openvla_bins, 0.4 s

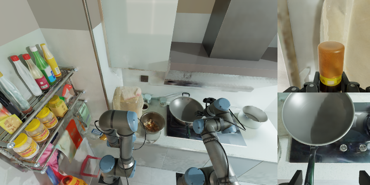R 495 185 1050, 8 37 92, 99 9 -12, 88. L -186 233 1292, -42 -39 82, 90 -29 32, 34. Camera 1255, 0 -74 -67

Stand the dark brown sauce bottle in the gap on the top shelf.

128 128 128 128 128 128 255 128 118 116 128 128 128 0
